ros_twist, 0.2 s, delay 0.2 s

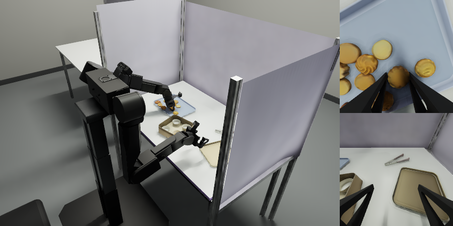R 446 -225 106, 94 0 -35, 0 -100 0, 99. L 564 235 18, 26 -12 -96, -42 -91 0, 46. Camera -396 -1059 1075, 49 67 -56, 81 -59 0

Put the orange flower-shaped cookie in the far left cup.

right_twist: {linear: {x: 0.000, y: 0.000, z: 0.000}, angular: {x: 0.00, y: 0.00, z: 0.00}}
right_gripper: {position: 0.099}
left_twist: {linear: {x: -0.001, y: -0.002, z: 0.000}, angular: {x: 0.00, y: 0.00, z: 0.00}}
left_gripper: {position: 0.041}
